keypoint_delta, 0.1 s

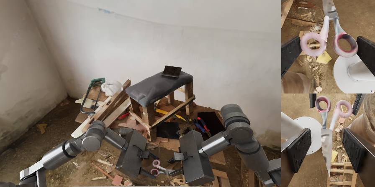R 134 600 231, -46 89 4, 9 0 100, 42. L 63 641 252, 72 67 -18, -26 1 -97, 74. Base. Head 0 40. Camera 732, 0 64 77, 100 0 0

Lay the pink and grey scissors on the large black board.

R500500500500500504500500495 L503474500510501541489501461 B500500500 E500499
